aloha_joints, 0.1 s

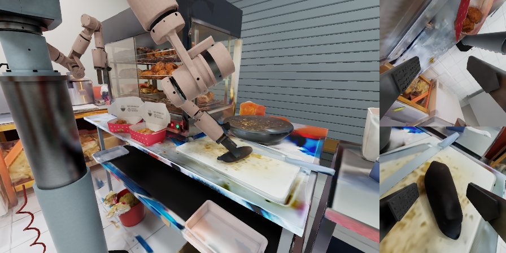R joints -64 70 41 -87 -16 102 89, 458 -480 60, 35 -67 -65, -81 -57 15, 82. L joints 32 69 -60 -105 -67 139 -18, 360 417 283, -7 -2 -100, -65 -76 5, 82. Camera -74 -723 335, 71 63 -31, 67 -75 0
[0.564, 1.198, -1.046, -1.830, -1.175, 2.425, -0.314, 1.00, -1.120, 1.220, 0.716, -1.512, -0.285, 1.774, 1.550, 1.00]

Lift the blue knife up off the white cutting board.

[0.570, 1.194, -1.048, -1.837, -1.176, 2.425, -0.313, 1.00, -1.091, 1.203, 0.737, -1.629, -0.243, 1.884, 1.521, 1.00]
